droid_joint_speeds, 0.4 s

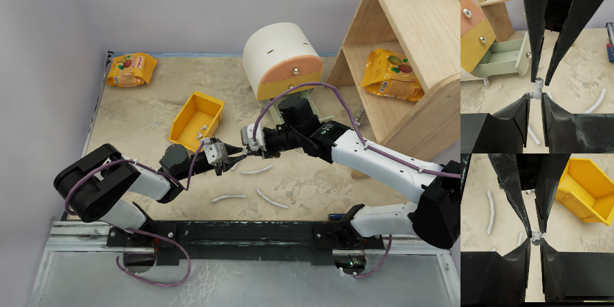R joints 43 73 50 -18 -35 -49, 207 -12 168, 6 84 -54, 94 13 31, 13. L joints -42 85 12 76 28 8, 211 10 145, 33 -94 4, -93 -33 -16, 18. Camera -168 31 879, 46 1 -89, 1 -100 -1

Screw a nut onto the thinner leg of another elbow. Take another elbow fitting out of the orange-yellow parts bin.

[0.36, 0.05, 0.16, -0.19, 1.10, 1.55, 1.00, 0.01, 0.01, 0.00, 0.01, 0.01, 0.00, 1.00]
